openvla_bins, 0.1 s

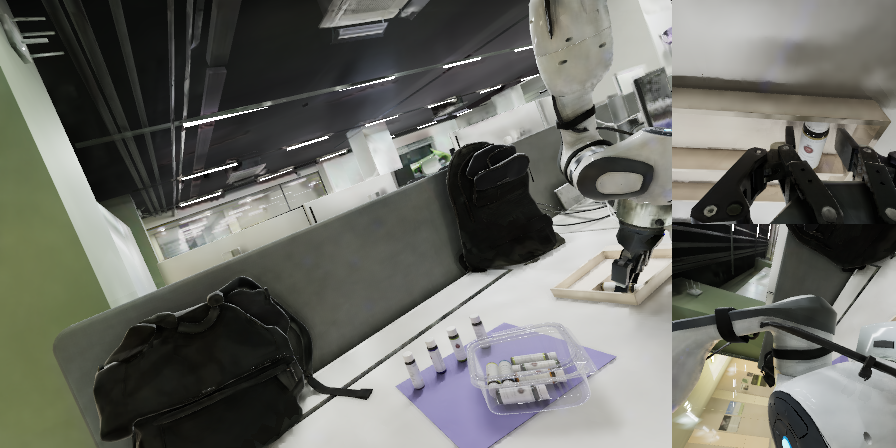R 652 138 746, 17 89 42, -83 36 -42, 40. Camera 431, -37 -93 -5

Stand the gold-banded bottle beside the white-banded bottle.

128 128 128 128 128 128 122
